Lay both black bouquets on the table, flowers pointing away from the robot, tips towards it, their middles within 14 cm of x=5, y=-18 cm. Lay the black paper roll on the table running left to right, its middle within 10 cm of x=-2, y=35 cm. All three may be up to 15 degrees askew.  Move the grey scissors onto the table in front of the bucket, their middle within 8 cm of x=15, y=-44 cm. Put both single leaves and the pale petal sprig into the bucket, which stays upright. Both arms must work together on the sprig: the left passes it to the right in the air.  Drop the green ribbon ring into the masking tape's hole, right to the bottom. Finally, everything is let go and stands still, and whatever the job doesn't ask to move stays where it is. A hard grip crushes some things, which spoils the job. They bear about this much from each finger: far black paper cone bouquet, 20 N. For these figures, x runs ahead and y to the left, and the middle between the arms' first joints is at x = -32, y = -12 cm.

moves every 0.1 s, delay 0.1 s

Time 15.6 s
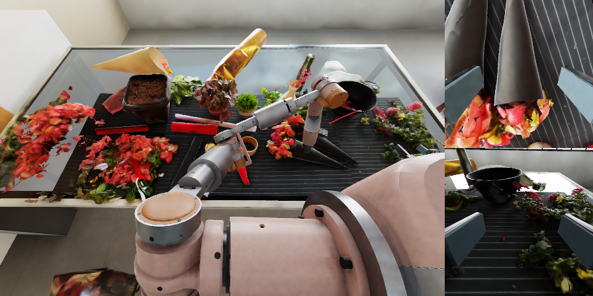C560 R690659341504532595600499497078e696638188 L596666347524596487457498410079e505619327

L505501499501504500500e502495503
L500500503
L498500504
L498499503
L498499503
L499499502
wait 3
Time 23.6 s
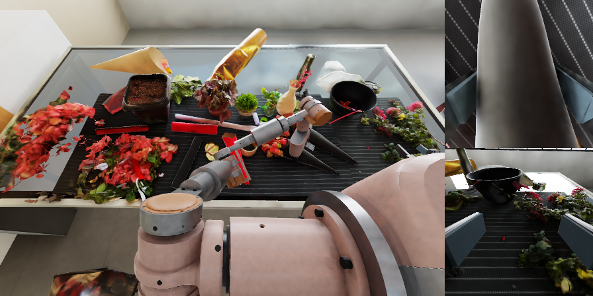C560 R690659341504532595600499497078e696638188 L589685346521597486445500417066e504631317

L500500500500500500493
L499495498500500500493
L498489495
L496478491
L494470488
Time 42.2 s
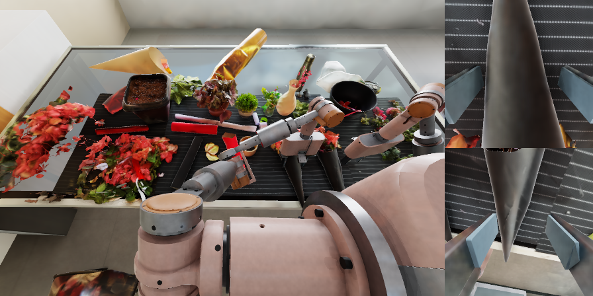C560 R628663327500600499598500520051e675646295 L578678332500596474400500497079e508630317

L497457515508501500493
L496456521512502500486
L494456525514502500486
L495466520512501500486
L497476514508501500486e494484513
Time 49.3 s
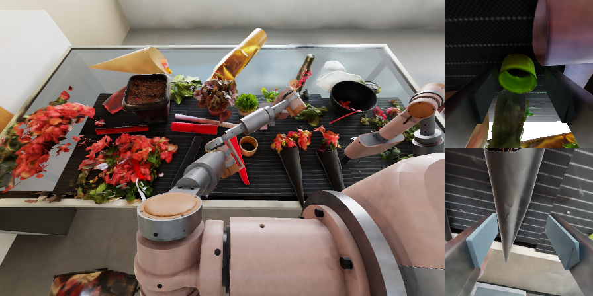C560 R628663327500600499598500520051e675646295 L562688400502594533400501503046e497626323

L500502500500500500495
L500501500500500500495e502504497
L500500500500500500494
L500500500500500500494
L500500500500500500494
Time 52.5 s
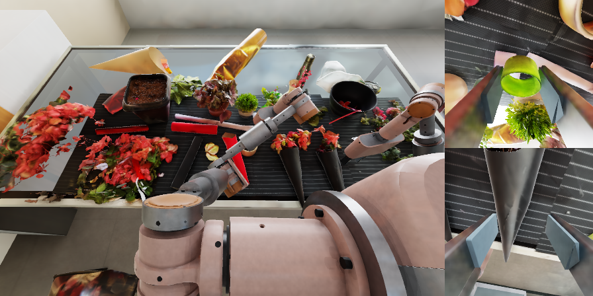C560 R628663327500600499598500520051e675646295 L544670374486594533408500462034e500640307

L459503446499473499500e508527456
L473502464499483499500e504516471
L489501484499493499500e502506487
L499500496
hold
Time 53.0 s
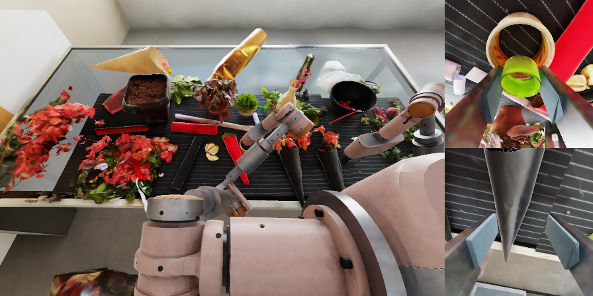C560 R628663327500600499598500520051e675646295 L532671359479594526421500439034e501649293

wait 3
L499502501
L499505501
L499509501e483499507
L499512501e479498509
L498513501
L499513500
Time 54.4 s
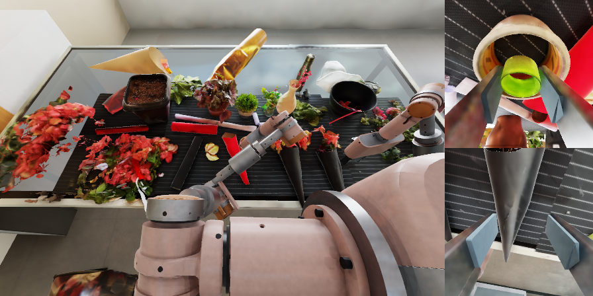C560 R628663327500600499598500520051e675646295 L532680359480594526421500438034e492649295

L500502500500500500507
hold
hold
hold
hold
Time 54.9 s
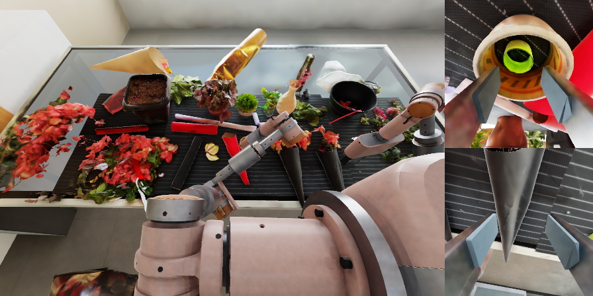C560 R628663327500600499598500520051e675646295 L532680360479594526421500438042e491649296

hold
L500494500
L500489500
L498479500e497492514
L496471500e496489518
L494474501500501500537
L494481501500500500537
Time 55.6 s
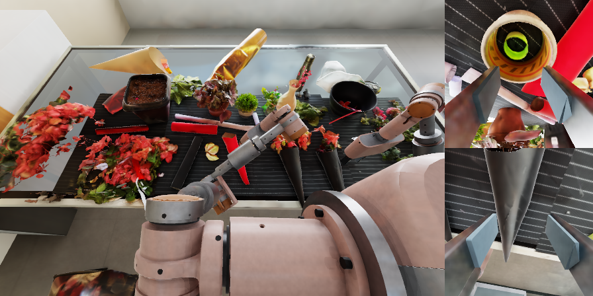C560 R628663327500600499598500520051e675646295 L531671359480594526421500438060e491647299

L497491500500500500518
L500497500
hold
hold
R501501500e501500499
R504502500500497500500e505501498
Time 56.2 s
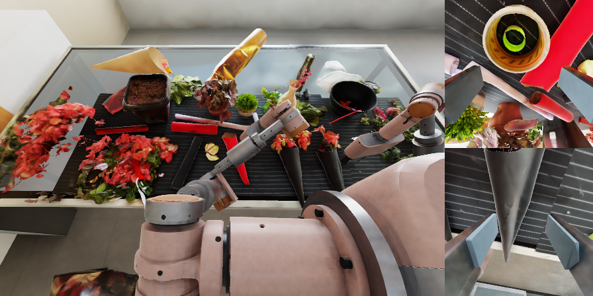C560 R628663327500600499598500520051e676646294 L530668360479594526421500438079e491645301

R509504499500493501500e510503496
R514507499499491501500e516504494
R519509498499489501500e520505492
R522510498499487501500e524506490
R526511497500485501500e528506487
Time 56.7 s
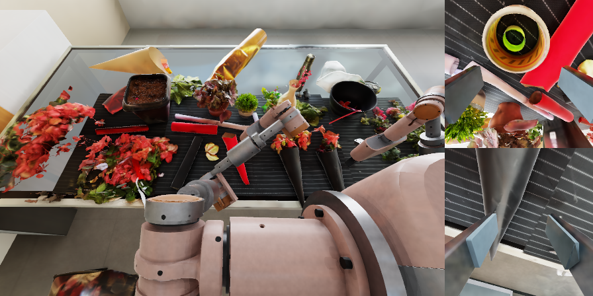C560 R635666327499600498592502539051e684647291 L530668359479594526421500438079e491645301

R530512496500483502500e532505485
R532512494500481502500e534505483
R534511493500480501500e536503482
R536510492500479501500e537501481
R537510490501479500500e538500479
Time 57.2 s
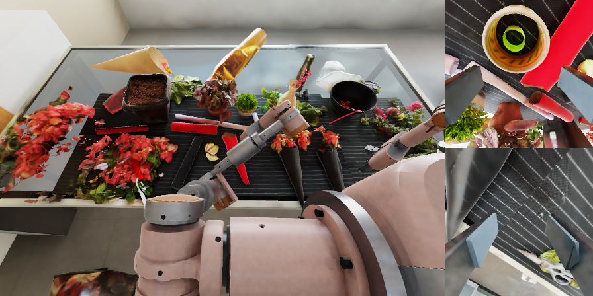C560 R649671324496600498574504567051e698649284 L530668359479594526421500438079e491645301

R538509489501478500500e538498477
R537507488501477500500e538496476
R537505487501478500500e537494476
R535504486501478499500e535493476
R534502486501478499500e533491477
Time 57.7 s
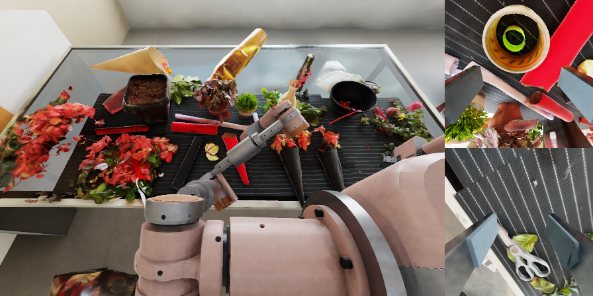C560 R669675317496600499535503594051e718647271 L530668359479594526421500438079e491645301

R531501486501479499500e532490478
R529500487501481499500e529489480
R526499488501482498500e526489482
R523498489501484498500e522489484
R519498490500486499500e519490486
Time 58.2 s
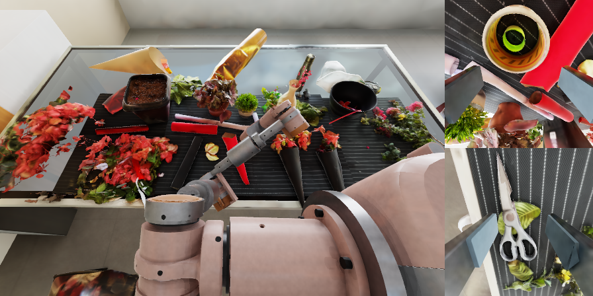C560 R682674310499600500499500600051e731642261 L530668359479594526421500438079e491645301

R515499491500489499500e515491489
R510499494500492499500e511494492
R506499496500496499500e506496496
R503499499e503498498
hold
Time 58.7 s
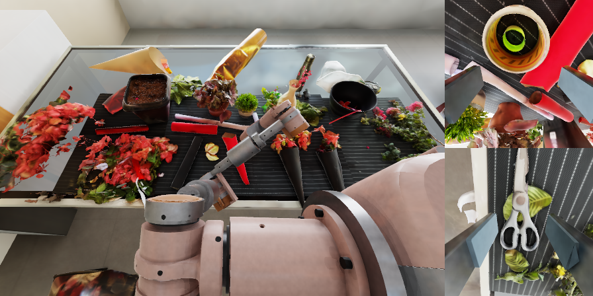C560 R686674308500600499487501599051e736640257 L530668359479594526421500438079e491645301

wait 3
R498504499
R497508499
R496516499
R495522499
R497524498499499501500
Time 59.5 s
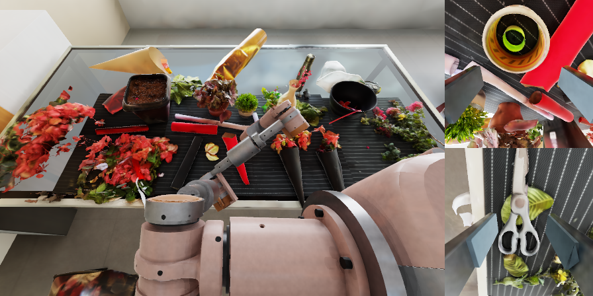C560 R685679308500600500487500599051e736640254 L530668359479594526421500438079e491645301

R499524498
R500520499
R500515499
R500509499
R500505499
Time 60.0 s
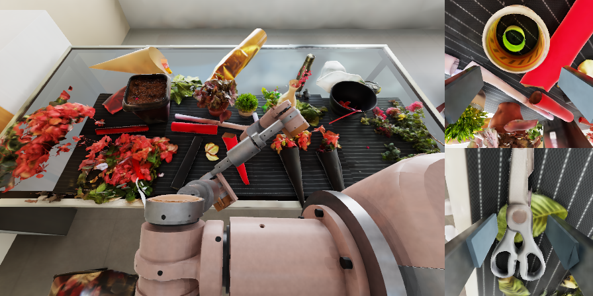C560 R684688307499600499486500599051e736640250 L530668359479594526421500438079e491645301

R500502500500500499494
R501501500500500499494
R500501500500500500488
R500500500500500500488
R500500500500500500488
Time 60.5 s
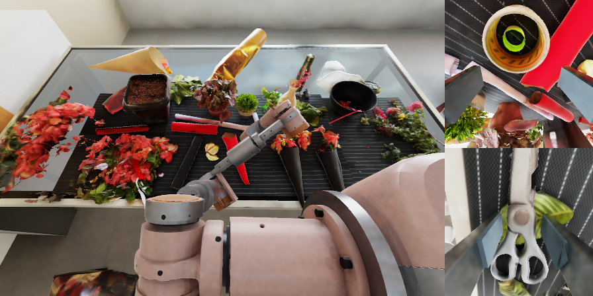C560 R685689307499600499486501599036e736640249 L530668359479594526421500438079e491645301

R500500500500500500488
R500500500500500500488
R500500500500500500494
R500500499500500500494
R500494501500500500494
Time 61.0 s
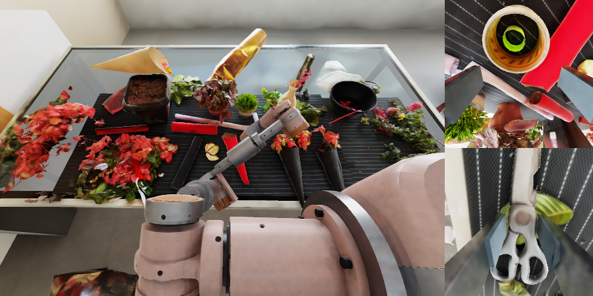C560 R685689307499600499486501599032e736641251 L530668359479594526421500438079e491645301

R499487503500500500504
R498476506
R497468509
R497472508
R498479506
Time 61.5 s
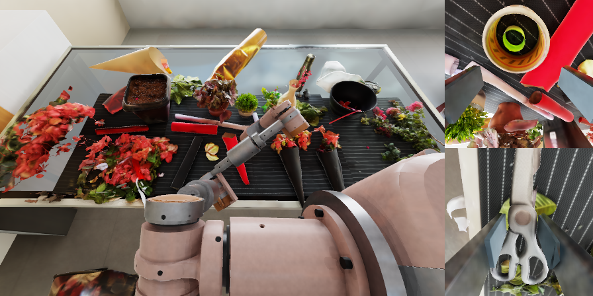C560 R684678309500600498486502599032e735641256 L530668359479594526421500438079e491645301

R499490503
R500497502
hold
hold
R498500504500503500500
R496501508500507500500
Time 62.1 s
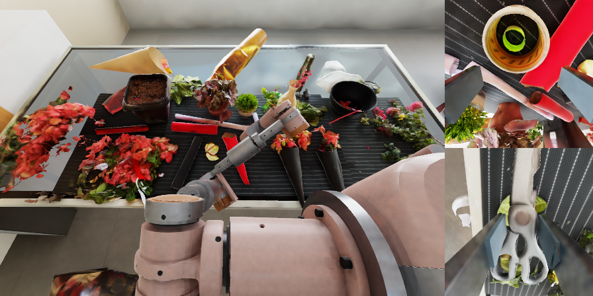C560 R684675310500600499487501599032e733641261 L530668359479594526421500438079e491645301

R493502517501512500500
R491502523500516500500
R489502526500517501500
R489502527500518501500
R489503527500518500500
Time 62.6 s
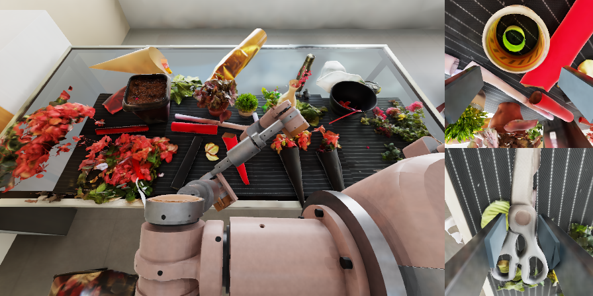C560 R680676321499600499516501599032e725644268 L530668359479594526421500438079e491645301

R489503527500518500500
R489502526500518500500
R489502526500518500500
R489503527500518500500
R489503527501518500500
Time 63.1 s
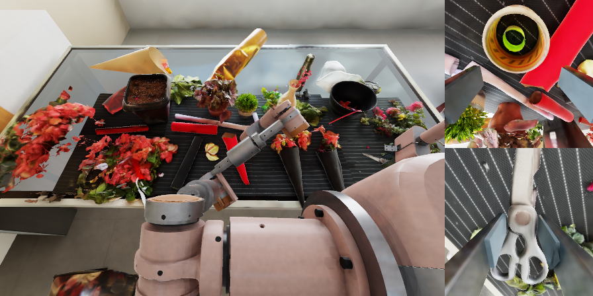C560 R676678335500600499548501588032e714646278 L530668359479594526421500438079e491645301

R489502527501518500500
R489502526500518501500
R489502527500518501500
R489502527500518500500
R488502527500518500500
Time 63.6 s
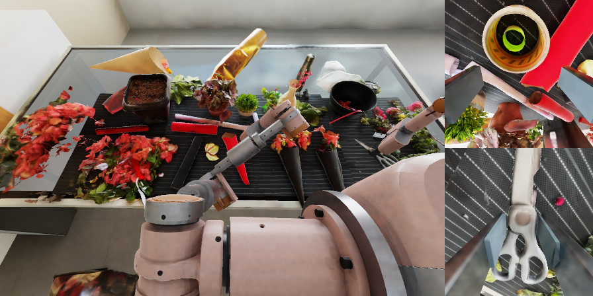C560 R671680349500600500575500566032e704646286 L530668359479594526421500438079e491645301

R488503526500517500500
R491505522500514500500
R493507518500510500500
R496511512500505500500
R497513507
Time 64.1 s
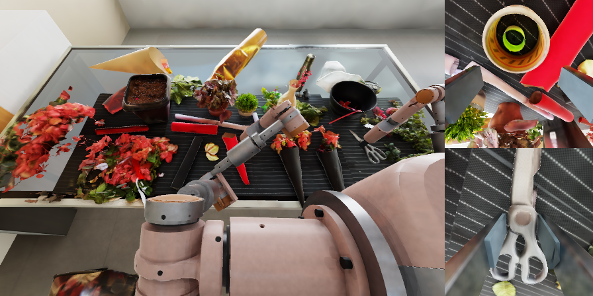C560 R667683359500600500588500548032e697645292 L530668359479594526421500438079e491645301

R498514505
R498515505
R499512503
R500508502
R500504501500500500514
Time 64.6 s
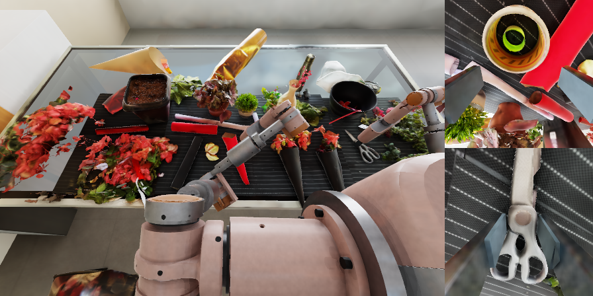C560 R667688362500600500588500548032e695645292 L530668359479594526421500438079e491645301

R500501500500500500512
hold
hold
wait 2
R500494499
R500487499
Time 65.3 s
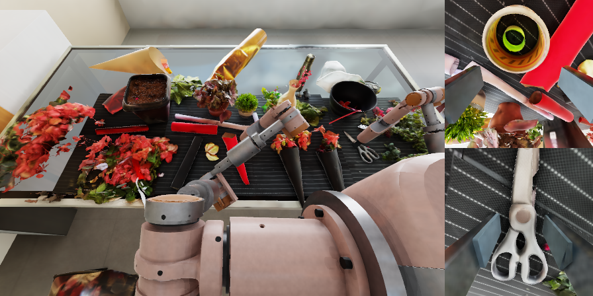C560 R667688362500600500588500548044e696645292 L530668359479594526421500438079e491645301

R502474495500497500526
R504464490500493500526
R505469490501493500509
R505478491501494500500
R503489495500497500500
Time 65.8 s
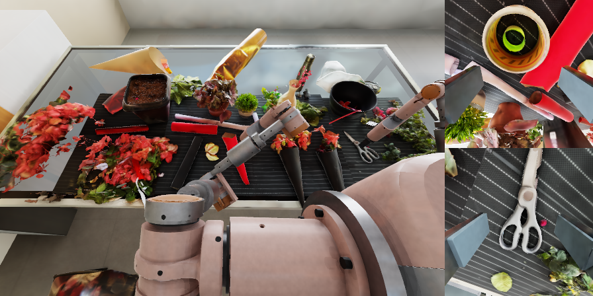C560 R668675357500600500583500556070e698644294 L530668359479594526421500438079e491645301

R501497499
hold
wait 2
R503501494e504503494
R511505479500498502500e514509480
R520509459500496503500e526515462
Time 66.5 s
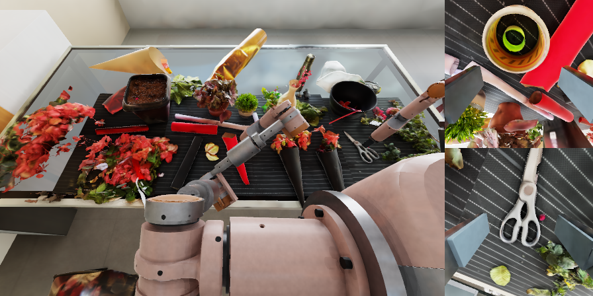C560 R669674355500600500582500557070e700644292 L530668359479594526421500438079e491645301

R528511439500494502500e536517445
R531509427500492500500e541513436
R531504422500491499500e541507433
R527500426500491498500e537501438
R520498438499491497500e530496450
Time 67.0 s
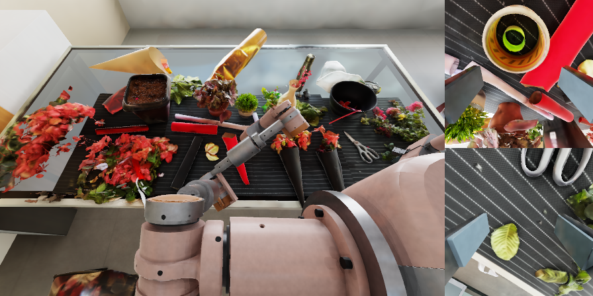C560 R682677319498600500573501569070e716649265 L530668359479594526421500438079e491645301

R512498460499494498500e519496469
R506499484e508498486
R502500496
hold
hold
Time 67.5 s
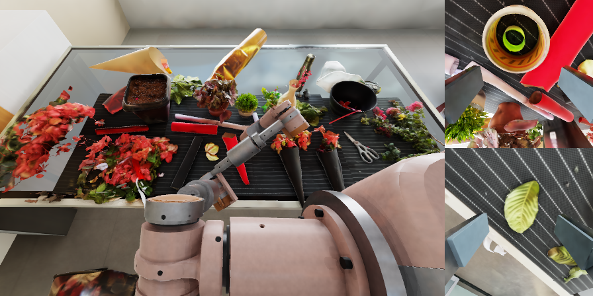C560 R685676309499600499569501572070e723648253 L530668359479594526421500438079e491645301

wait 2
R500504500
R500508500
R501515499
R501521499
R501523498
R501523498
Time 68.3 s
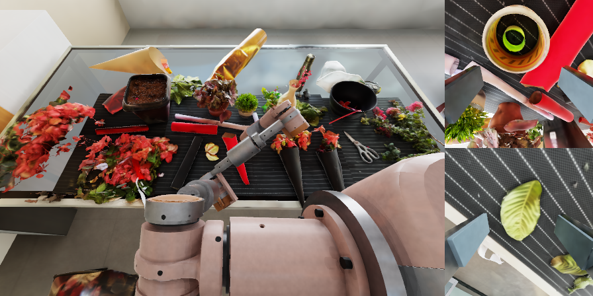C560 R685684309499600500569501572070e723649248 L530668359479594526421500438079e491645301

R500518498
R500514499
R500508499
R500505499
R500502500500501500495
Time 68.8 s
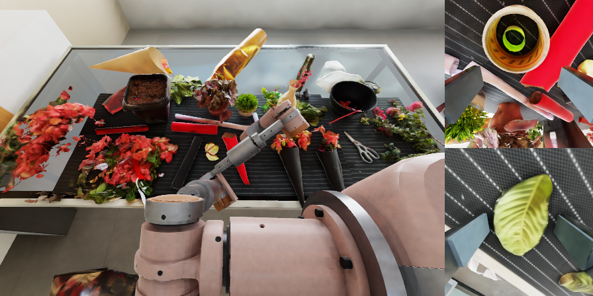C560 R685690309499600500569501572070e724649244 L530668359479594526421500438079e491645301

R500501500500501500495
R500500500500500500493
R500500500500500500493
R500500500500500500493
R500500500500500500493
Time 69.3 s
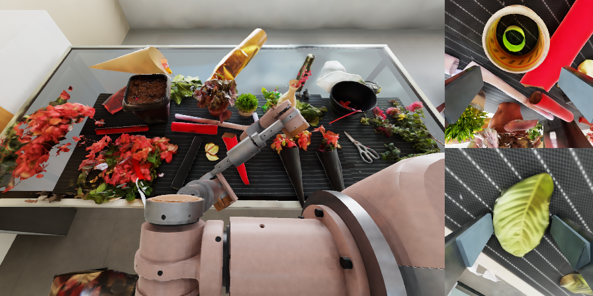C560 R685690308499600500569501572059e724649244 L530668359479594526421500438079e491645301

R500500500500500500493
R500500500500500500493
R500500500500500500495
R500500500500500500495
R500493500500500500506
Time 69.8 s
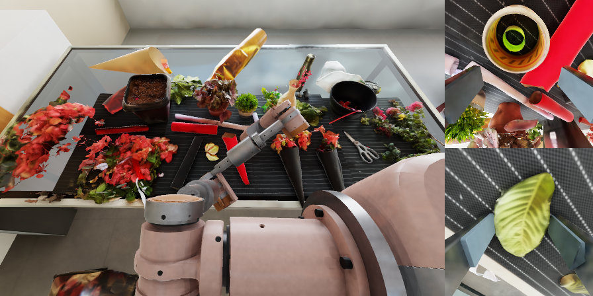C560 R685690308499600500569501572056e723649245 L530668359479594526421500438079e491645301

R500485500
R499471506502503501500
R497460513503506501500
R495454522505509503500
R493452528507512504500
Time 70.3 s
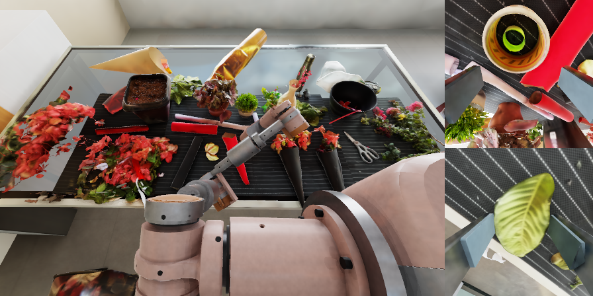C560 R685678311499600501574500567056e722649252 L530668359479594526421500438079e491645301

R495462524506510504500
R496473518504507503500
R498487509502504501500
R499495503
hold
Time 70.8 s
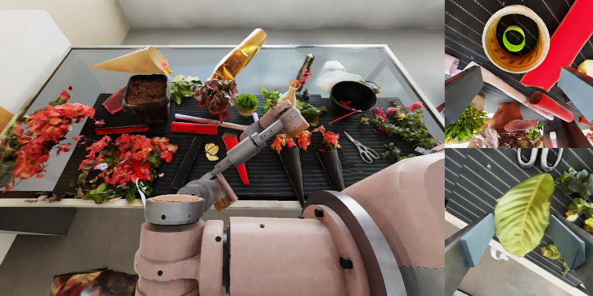C560 R683664320495599509582499557056e716649266 L530668359479594526421500438079e491645301

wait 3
R500499506501501501500e498500503
R500497522503504502500e492501510
R500493543505508504500e484500520
R501489562507512505500e476499530
R504486576509514506500e469497538
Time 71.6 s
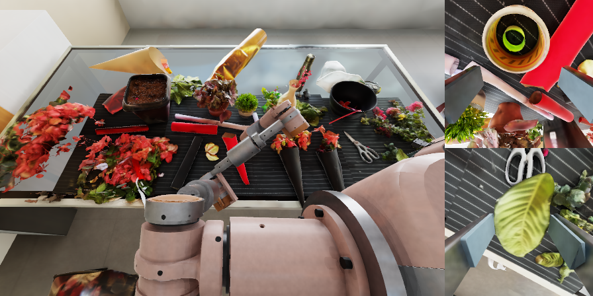C560 R684662335493598516588499548056e710648274 L530668359479594526421500438079e491645301

R505484584509515507500e463493544
R505484587507516508500e459488549
R503486586505514507500e455482551
R499489582503512506500e452476551
R491492574501509505500e450471548
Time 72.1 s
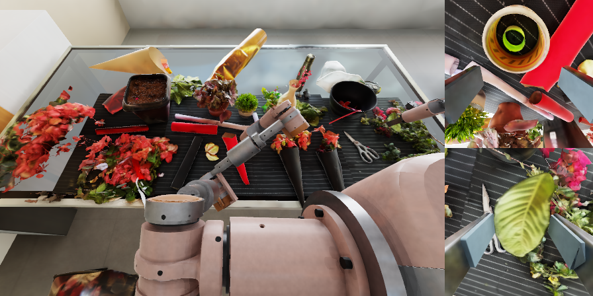C560 R688656378489595530597504524056e691641296 L530668359479594526421500438079e491645301

R481494566500504503500e450466544
R472495557498500501500e452463539
R465496547497497499500e455461534
R461495538497494497500e459462527
R460495530497493497500e464466521
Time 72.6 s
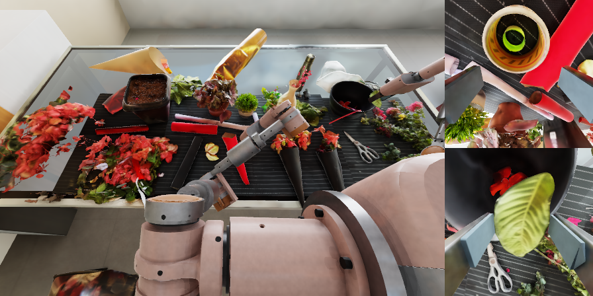C560 R677654406490596527597503524056e670625315 L530668359479594526421500438079e491645301

R464494522498493497500e471470515
R471495515499493497500e478478510
R481497508499495498500e487487505
R492498503e495494502
R498499501
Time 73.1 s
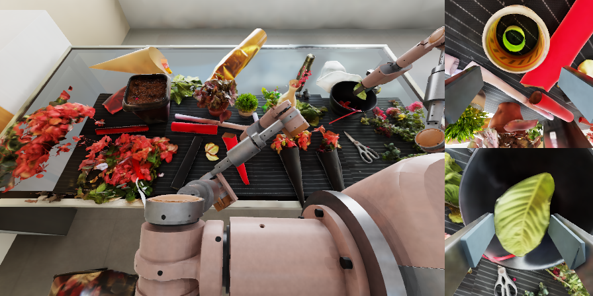C560 R665652413491597524595501532056e660615321 L530668359479594526421500438079e491645301

hold
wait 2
R503504501
R505508502
R508515503
R509520503e518511497
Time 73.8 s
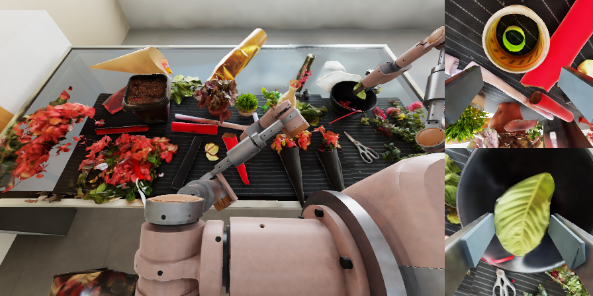C560 R666654414492597525595500533056e661615321 L530668359479594526421500438079e491645301

R507525503e519513496
R506528504
R503528505
R501528505
R500528504
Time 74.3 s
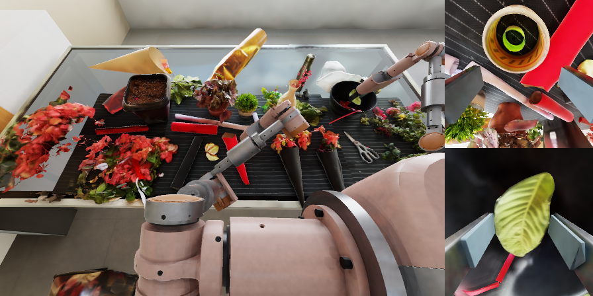C560 R669667417492597525594500533056e667619320 L530668359479594526421500438079e491645301

R500527504e511507497
R500520503e512506498
R502514502
R501507501500500500514
R500502500500500500513
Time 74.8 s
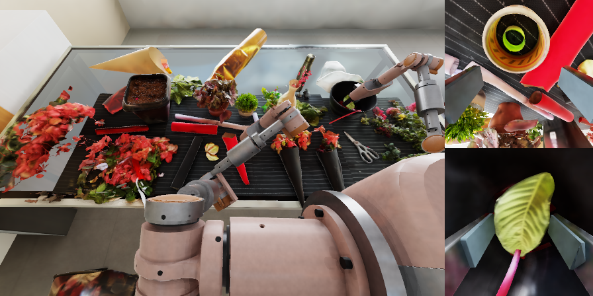C560 R669676418491597524595500533064e670621320 L530668359479594526421500438079e491645301

R500501499500500500505
hold
hold
hold
R500495499
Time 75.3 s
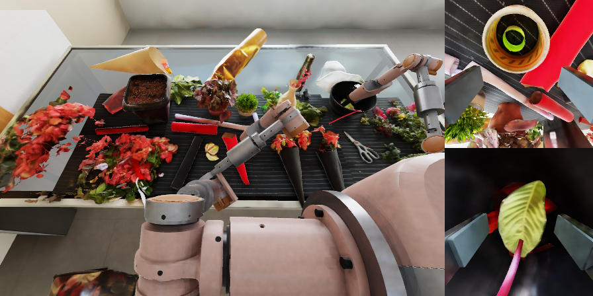C560 R669677418491597524595500533070e670621319 L530668359479594526421500438079e491645301

R500489498
R500479497
R500471496
R500466495500501500500
R501464494e505496504
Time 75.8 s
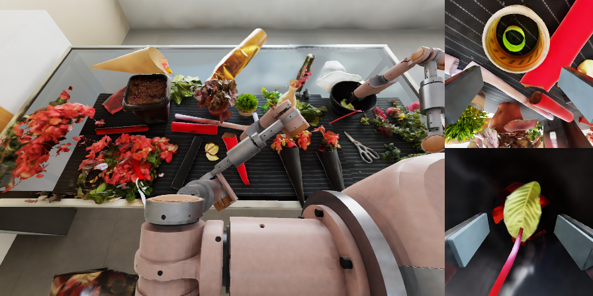C560 R669668416491597523595501532070e670620320 L530668359479594526421500438079e491645301

R504464490500504500500e507498503
R507464487499507500500
R507472490499507500500
R505481493500505500500
R502491496
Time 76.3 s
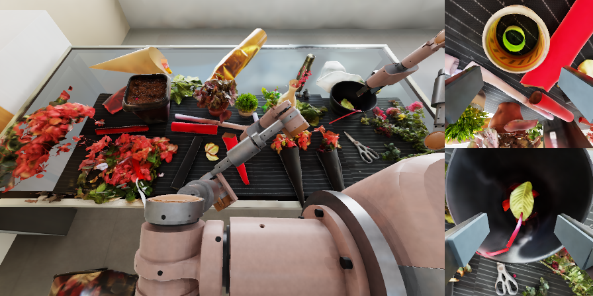C560 R671652411493597523597502524070e670618322 L530668359479594526421500438079e491645301

R501497498
hold
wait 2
R501501499e499501499
R506502494500503501500e498505496
R513504487500507502500e497511492
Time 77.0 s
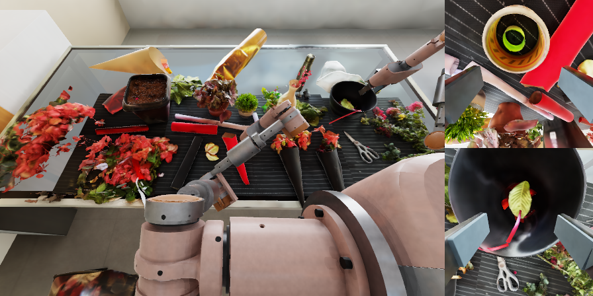C560 R672650410493597524598502521070e670620320 L530668359479594526421500438079e491645301

R522506480500511503500e496516488
R529510471499514503500e495520484
R536514462498518504500e494523480
R543518452497521504500e494525476
R548522441496524504500e493526473
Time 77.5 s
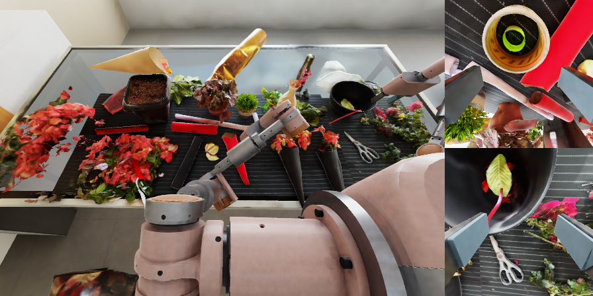C560 R688655393494597523600507494070e667629312 L530668359479594526421500438079e491645301

R550525431495527504500e493527470
R550527421493528504500e493526468
R548527413492529503500e493524468
R543525408492530502500e493522467
R535522406491529502500e494520468
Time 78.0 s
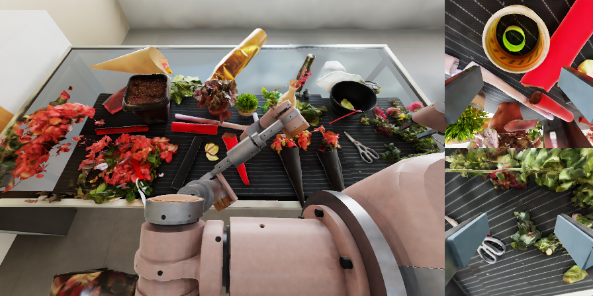C560 R711667352498599514584509446070e664640298 L530668359479594526421500438079e491645301

R528517410491527501500e495517471
R520513419492524500500e495514474
R514509431493520500500e496511478
R508506448495515500500e498508483
R505503469497509500500e499505490
